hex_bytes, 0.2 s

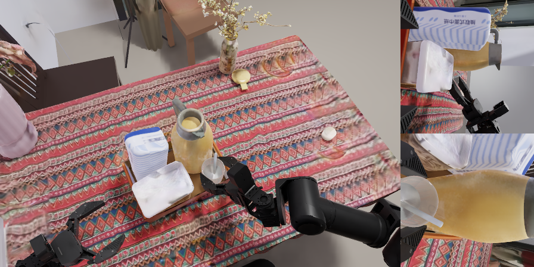R 36 831 284, -56 57 60, 73 -1 68, 76. L -230 787 129, 77 18 62, 63 -1 -78, 107. Camera 925, 0 90 44, 100 0 0

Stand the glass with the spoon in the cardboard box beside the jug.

7F0806807800800800887800800800800800800000
